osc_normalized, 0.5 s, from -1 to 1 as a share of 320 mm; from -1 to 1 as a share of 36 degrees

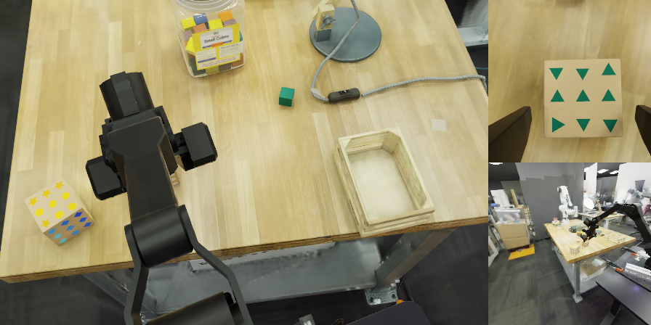R 514 3 71, 41 0 -91, 1 -100 0, 66. Camera 131 -24 743, 44 -14 -89, -35 -93 -3

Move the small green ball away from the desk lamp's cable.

[-0.003, -0.060, 0.102, -0.018, -0.024, -0.049, -0.54]
